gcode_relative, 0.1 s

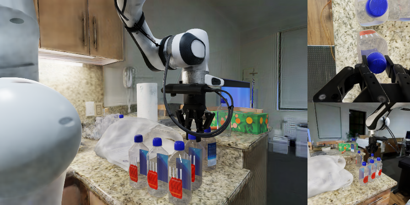R 472 -43 62, -3 1 -100, 11 99 1, 31. Camera -57 -275 209, 80 60 -5, 60 -80 -2

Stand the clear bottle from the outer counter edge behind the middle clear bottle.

G91 G1 X-0.1 Y0.2 Z-2.8 A0.3 B0.0 C-0.2 S0.0
